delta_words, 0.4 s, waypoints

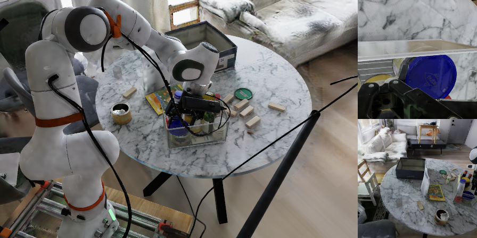R -2 944 891, -30 94 -17, -94 -32 -15, 85. Camera 1058, -1 71 70, 100 1 0

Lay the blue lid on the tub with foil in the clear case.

R left 5 up 105 near 4 tipnear 1 cw 1 tipleft 1
